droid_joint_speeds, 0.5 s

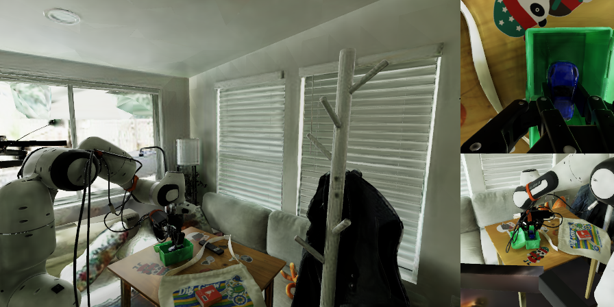R joints 25 0 -8 -126 -1 126 28, 503 153 55, -2 -1 -100, 16 99 -1, 31. Camera -34 -735 609, 70 71 -13, 71 -70 0

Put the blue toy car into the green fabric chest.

[0.00, 0.03, 0.00, -0.02, 0.01, 0.05, -0.01, 1.00]
